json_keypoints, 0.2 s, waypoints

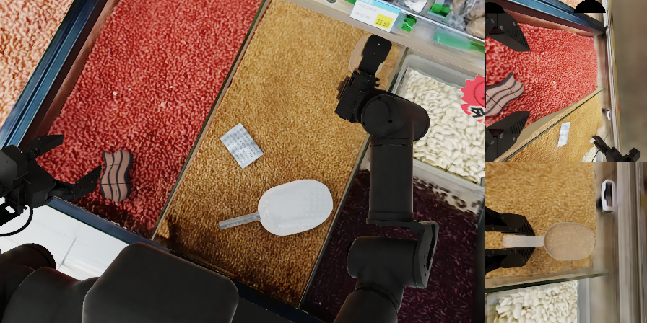R 665 -175 55, 48 0 -88, -5 -100 -3, 22. L 272 345 130, 79 -22 -57, -28 -96 -2, 108. Camera 134 -78 1083, 24 9 -97, 36 -93 0
{"right": {"points": [607.5, -175.2, 159.9, 666.4, -153.9, 55.4, 664.4, -195.8, 54.2]}, "left": {"points": [177.1, 371.1, 198.6, 254.1, 283.6, 128.7, 289.6, 406.3, 131.0]}}

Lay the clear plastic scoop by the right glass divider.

{"right": {"points": [610.4, -176.5, 155.5, 668.9, -166.4, 50.7, 667.8, -186.3, 50.1]}}
